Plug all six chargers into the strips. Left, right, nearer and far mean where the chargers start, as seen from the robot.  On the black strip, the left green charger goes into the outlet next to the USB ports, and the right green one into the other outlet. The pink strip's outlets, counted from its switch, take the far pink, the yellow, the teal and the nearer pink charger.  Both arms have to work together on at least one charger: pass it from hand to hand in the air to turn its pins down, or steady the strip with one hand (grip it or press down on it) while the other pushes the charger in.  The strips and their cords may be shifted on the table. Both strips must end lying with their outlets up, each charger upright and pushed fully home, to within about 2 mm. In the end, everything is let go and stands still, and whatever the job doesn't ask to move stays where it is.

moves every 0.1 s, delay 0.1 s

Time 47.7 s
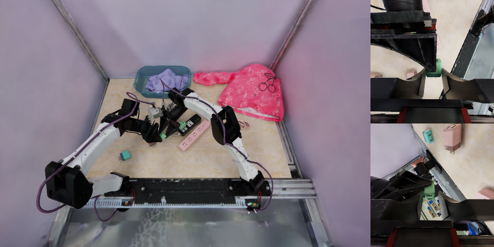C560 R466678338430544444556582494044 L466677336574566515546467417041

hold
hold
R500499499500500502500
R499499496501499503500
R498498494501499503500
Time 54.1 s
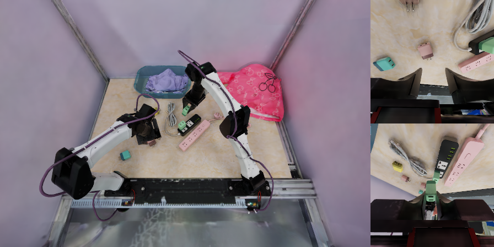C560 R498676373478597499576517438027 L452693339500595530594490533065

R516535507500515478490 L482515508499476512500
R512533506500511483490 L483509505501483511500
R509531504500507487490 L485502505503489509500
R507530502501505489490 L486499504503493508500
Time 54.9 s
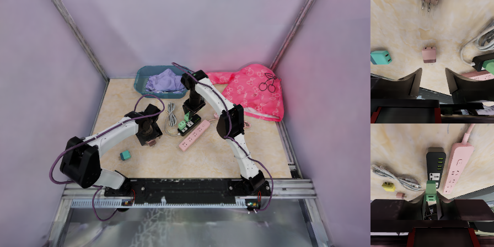C560 R500690372495600494570499428027 L450698341488596526585497552065

R503504505507502495490 L490499501502497506500
R503502506507502495490 L493500501501498504500
R504501505506502495490 L496500501
R506500505505502495490 L498500500
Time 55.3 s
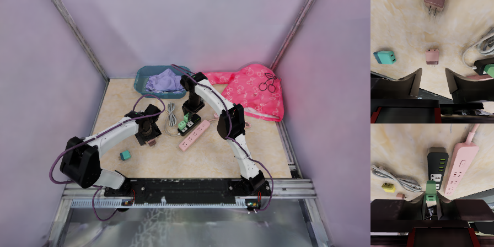C560 R499692372494600496570501428027 L448697341482594527584501555065

R507500504505502494490
R507500503505502494490
R507500503504502494490
R506499503504502495490
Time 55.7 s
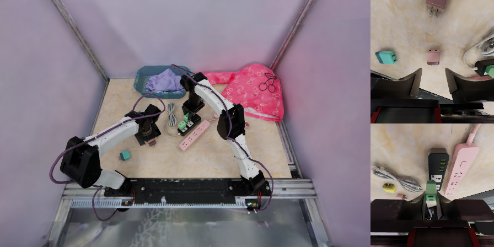C560 R500692372496600497569501428027 L448697341481594527584501555065

R505499503503502496490
R504499502502501497490
R502500501
hold
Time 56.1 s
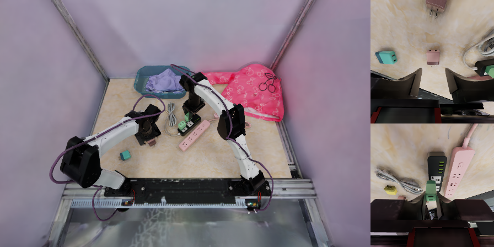C560 R501692373499600501568501427027 L448697341481594527584501555065

hold
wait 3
R499504497 L497508504
R497507494498500500490 L494514508
R497507495 L494514508
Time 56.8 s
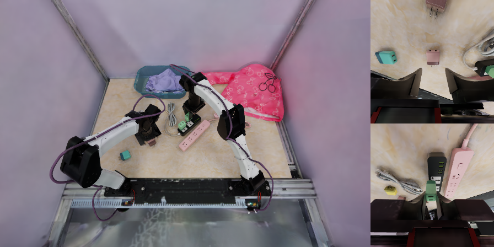C560 R501693373500600500568500427027 L447698342481594527584501555065

R497503497 L495518505
R497500500 L497520500
R498500501 L498522497
L497522495
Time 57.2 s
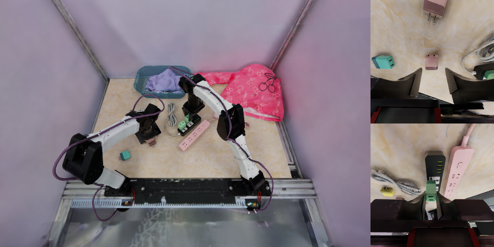C560 R500693372501600499569499427027 L447702344481594528583501555065

L497518496
L497517496
L497517496
L497518495
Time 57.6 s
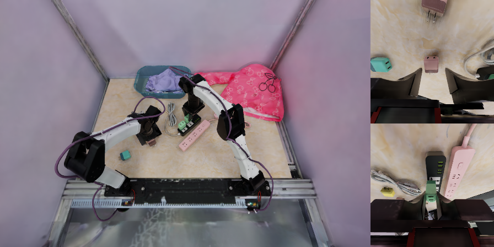C560 R500694372501600499568499427027 L447705345481594528583500555065

R499498500 L496518495
R499498500 L496514495
L496511495
L496509494
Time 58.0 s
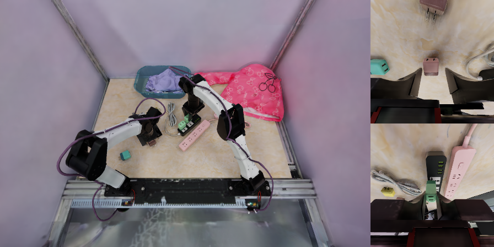C560 R500694372500600499568499427027 L447707345481594528584500555065

L496508494
L496509493
L496507494
L498504497
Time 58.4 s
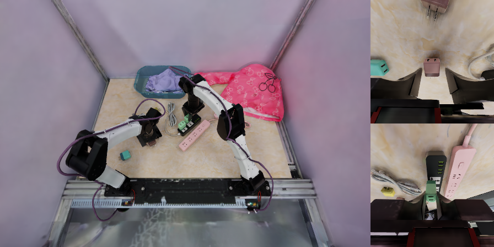C560 R500694372500600499568499427027 L446709343481594527584501555065

hold
hold
hold
hold
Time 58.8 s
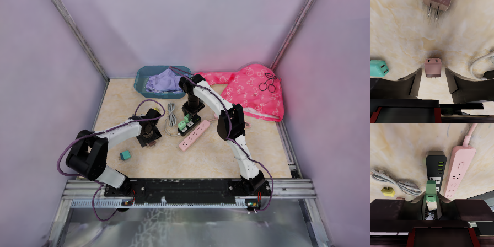C560 R500694372500600499568499427027 L446709343482595527584501555065

hold
R501502500500500499490 L499500499500500501461
R501505500 L499500499500500501461
R501507500499500499490 L500500500500500501473
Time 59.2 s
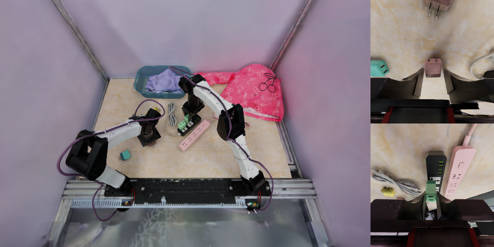C560 R500694372500600499568499427027 L446709343482595527584501554048

R501509499 L500499500500500501486
R500509499498500498490 L500499500500500501486
R501510499 L500499500500500501486
R501510499 L501486500502504499490
R501511499 L503472500504508496490
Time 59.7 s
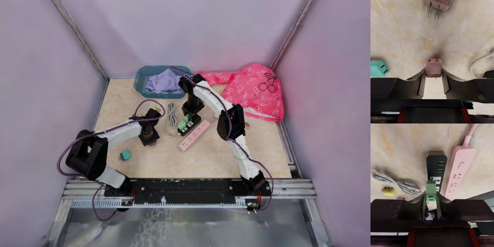C560 R500694372500600499568500427027 L446709343482595527584501554041

R501516499 L505466500507515493490
R501521499499500499490 L509462502510520489490
R501532498500499499490 L510466502510523487490
R500537499 L510476500509523488490
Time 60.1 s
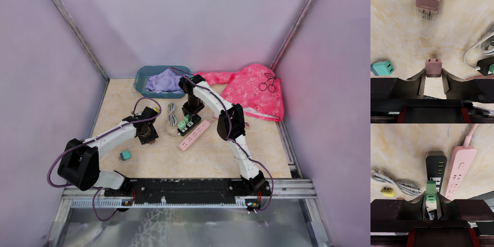C560 R500696372500600499568499427027 L447701343491593534590493544041

R499529502502499500490 L510485500506519490490
R499536502 L512487502507517490490
R499541501 L512486504507515490490
R499545502 L512485505508514491490
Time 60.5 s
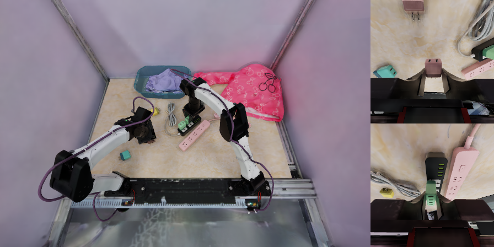C560 R500697371498600502568503427027 L448697341505592538595484527041

R499548502498499497490 L512484506508513491490
R499549502498499497490 L511486507508510492490
R498548501498499497490 L510487506507511492490
R498544502498499497490 L511487505508511491490
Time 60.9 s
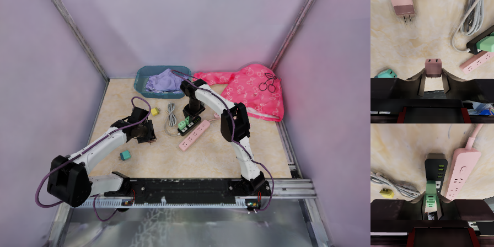C560 R501698371497600503568504427027 L450695342512591540596479518041

R498544501497499496490 L512484506509513490490
R498544501497499496490 L513483506510513489490
R499544501497499496490 L512485507508511491490
R498544501497499496490 L511488507507508493490
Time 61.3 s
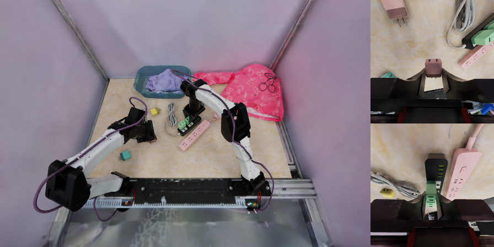C560 R501698371497600503568504427027 L451693341521588542596473508041

R498544501497499496490 L509490506506505494490
R498544501497499496490 L508491507505504495490
R498544501497499496490 L507491507505503495490
R499544501497499496490 L507491507505502495490
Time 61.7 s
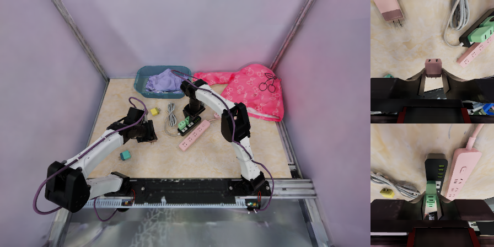C560 R501698371497600503568504427027 L452693341524588542596472505041

R498544501497499496490 L505491506505502496490
R498544501497499496490 L504493505504501497490
R498544501497499496490 L502496503
R498544501497499496490
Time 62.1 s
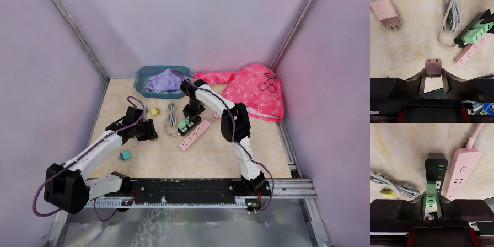C560 R501698371497600503568504427027 L453690343528584546595468501041

R499544501497499496490
R498544501497499496490
R499544501497499496490 L499502499
R499544501497499496490 L499502499
R499544501497499496490
R498544501497499496490
R499538501498500497490
R500532501498500497490
R500537501498500497490
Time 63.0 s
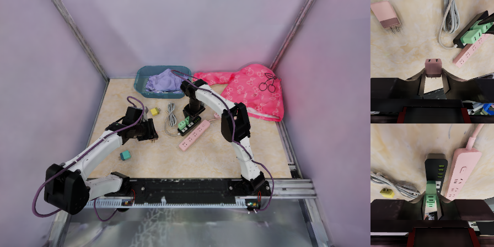C560 R501698371497600503568505427027 L453690343528584546595468501041

R500541501498500497490
R500544501497500496490
R499546502497500496490
R499549502496500496490
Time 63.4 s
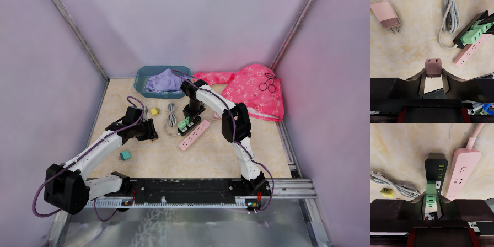C560 R501698371496600504568505427027 L453690343528584546595468501041

R499552502496500495490
R499554502496500495490
R499554502496500495490
R499554502496500495490
R499554502496500495490
R499554502496500495490
R499554502496500495490
R499554502496500495490
R499554502496500495490
R500554502496500495490
R499554502496500495490
R499554502496500495490
R500540502497500496490 L502498499501503498490
R500526501498500497490 L504496498502507497490
R501513501499500498490 L506494498503510495490
R501500500500500499490 L510491498505513493490
R501500500500500499528 L514486498507517490490
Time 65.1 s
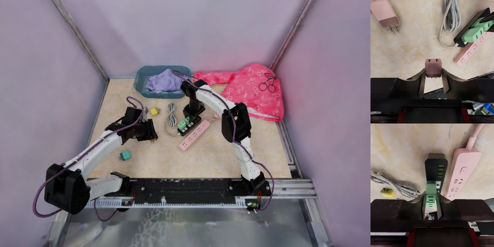C560 R501698371496600504568505427027 L453691342531584544594466498041

R501499500500500499528 L519482499510521488490
R501487501500500499529 L522478500513525486490
R501474501500500499506 L524478500514527484490
R501465501 L525478499515528484490
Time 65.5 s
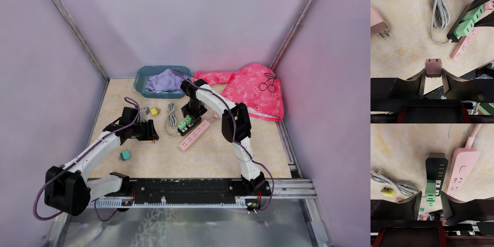C560 R500695372496600504568506427057 L455689342544580542590460483041

R503467497 L526478498515529483490
R503479489494495501508 L527478498515529483490
R502490484491490504508 L527478497515529483490
R499500479489485508506 L526481497515529483490
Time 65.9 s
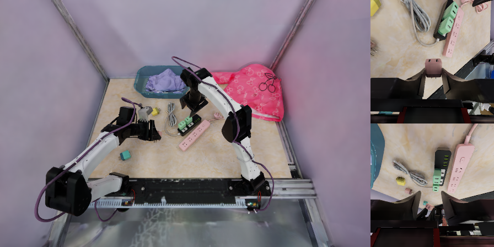C560 R499680373490599509568513428066 L461685342564567537576451457041

R495498478490481512500 L526484496514530483490
R491494477492479515500 L525485495514530482490
R488490474493478517500 L524484495514530482490
R483488472494477519500 L524483495515529481490
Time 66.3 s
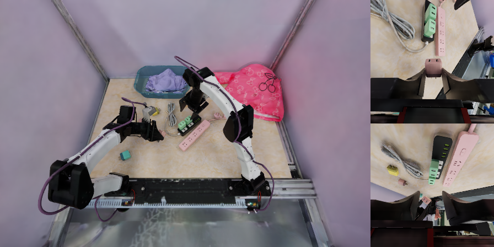C560 R498677367479598497577515438066 L466685341579556525558447438041

R481488471494477520500 L523481495515529481490
R478490470495477520500 L523479496516529481490
R477492469495477520500 L522478497517529480490
R475494468495477521500 L523476499517528480490
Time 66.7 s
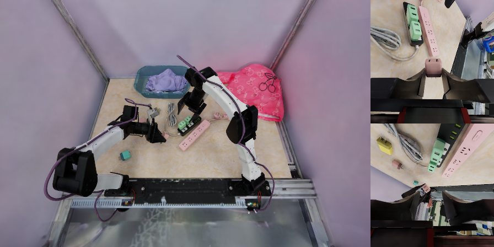C560 R494672360465593489582524449066 L470686339588546512538447425041

R473495468495476522500 L524477497516528480490
R474497469495476522500 L519478495512521484490
R475499471495477522500 L515479494508515487490
R475504473495478522500 L511479492505510490490
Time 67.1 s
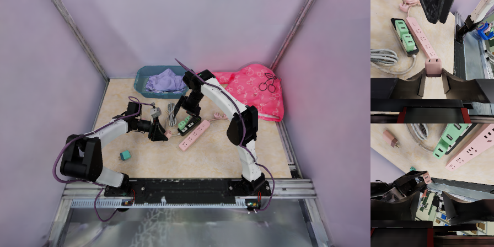C560 R489669351453585476585537463066 L473685341593536500518453414041

R475509474495479521500 L511479493503508491490
R479511480496484516500 L510480494502507492490
R483513487497489511500 L510480495502507492490
R486516491498493507500 L508483496501506493490
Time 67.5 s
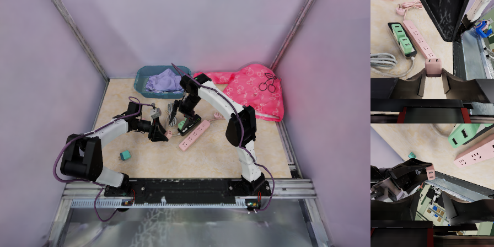C560 R483668344445576465583550475066 L474683340594533496512455411041

R487520493498495505500 L506488496500504495490
R486522492498496504500 L503495496499502497490
R485521492498496504500 L501499497
R484519492498497504493
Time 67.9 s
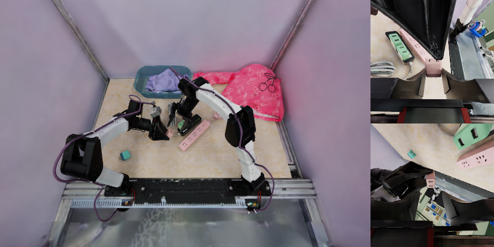C560 R481672343444575464583551477066 L476680339596528493506456410041

R485517493498497503493 L499502500
R486517493498498503494 L499502500
R488516494497498502500 L499502501
R489517494497499502484 L499502500
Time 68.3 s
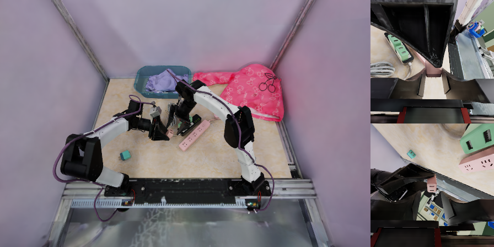C560 R479674341444575464583552479059 L476679339596528493506456411041

R489516494497499502485 L499502500
R489517493497499502489 L499502501
R490514494497499502500 L499502500
R492511495497499502500 L499502500
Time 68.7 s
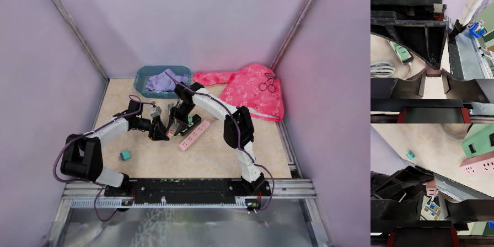C560 R477677341444574464583552479044 L476679339596528493506456411041

R494509496497499502500 L500502500
R495509496497499502500 L500502500
R495509496497498501500 L500502500
R495509495497498501500 L499502501
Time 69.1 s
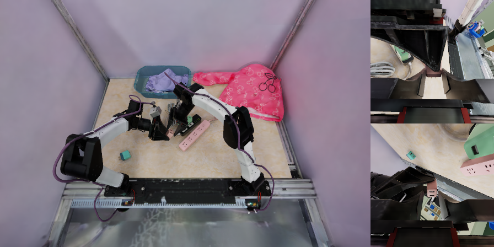C560 R477677341443574464582552479044 L476679339596528493506455411041

R496508496497499501500 L499502501
R496508497497499501500 L499502500
R498508498
R499506500
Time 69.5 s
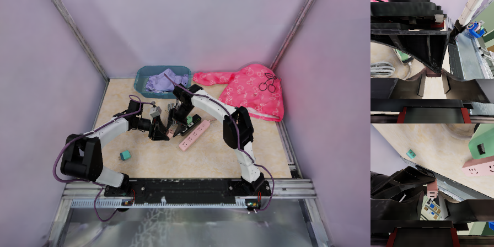C560 R476677340442573463582554479044 L476679339596528493506455411041

R499507500
R500506500
R500504500
hold
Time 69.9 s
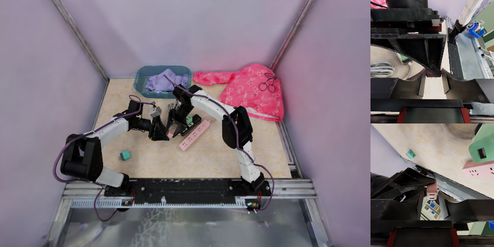C560 R475679340443572461582553478044 L476680339596528493506455411041

hold
hold
hold
R501500500501500500469
R501500500501500500469
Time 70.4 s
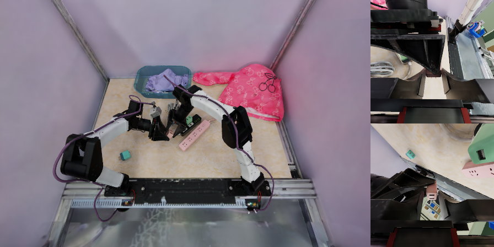C560 R475679340443572461582553478039 L476680339596528493506455411041

R501500500500500500478
R499498501501500500487
R500498501501500500487
R500498500501500500487
R500498501
R500498500
R500498501 L501499501500500500517
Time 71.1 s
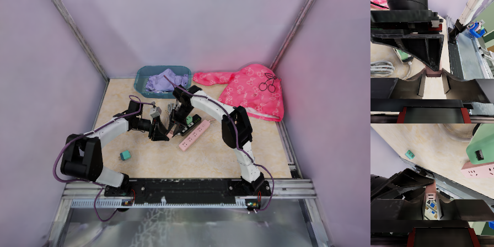C560 R476679339443573461582553478027 L476680339596528493507455411041

R500498501 L501499501500500500517
R500498501 L500499501500500500515
R500498501
R500498501
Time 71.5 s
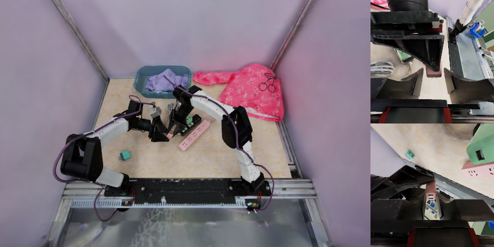C560 R476679339443573461582553478027 L476680339596528493507455411057

R500498501
R500498501
R508490505501501499490 L485499499500500502500
R515483509501503497490 L470498498500499503500
R523477512501504496490 L459496497501499505500
R525480512502507492490 L452498493502498509509
R526484510503509488490 L452501484501500514509
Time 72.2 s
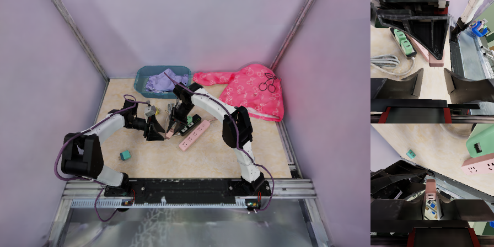C560 R478675342444574463583551476027 L466679341595532497512457410059

R523486506504509487490 L457503480501501516506
R520486503505511486490 L456504479501501518500
R519488503505512486490 L455504479502500519500
R518490503505512486490 L453502480503499519500
